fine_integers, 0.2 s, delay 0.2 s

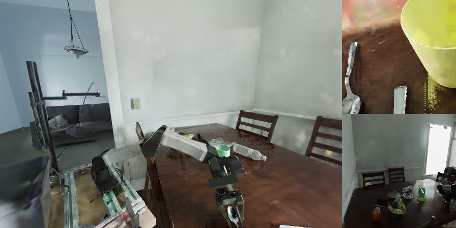R 244 -547 20, -56 -63 -53, -58 76 -29, 34. Camera -122 -618 482, 70 69 -20, 70 -72 -4
24387,-54747,1990,5431,-21412,6887,3421

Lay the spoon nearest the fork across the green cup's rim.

24534,-54792,1773,5417,-21416,6914,0
